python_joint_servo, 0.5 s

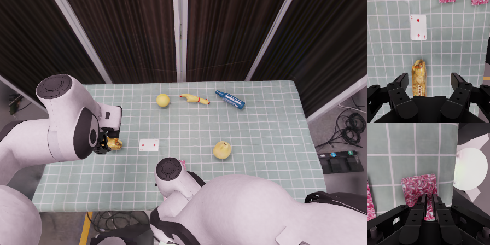R joints 16 14 30 -155 -4 160 88, 237 43 22, -15 -1 -99, -98 -10 15, 10. L joints 23 -22 -20 -152 -10 131 51, 393 276 219, 0 0 -100, -100 -8 0, 70. Camera 189 -4 894, 39 4 -92, 9 -100 0
right.servo_j([0.273, 0.239, 0.526, -2.699, -0.062, 2.796, 1.536])
right.gripper.move(0.010)
left.servo_j([0.405, -0.388, -0.350, -2.660, -0.170, 2.286, 0.896])
left.gripper.move(0.070)

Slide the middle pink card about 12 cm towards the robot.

right.servo_j([0.231, 0.121, 0.608, -2.744, 0.079, 2.731, 1.479])
left.servo_j([0.401, -0.392, -0.348, -2.662, -0.170, 2.286, 0.896])
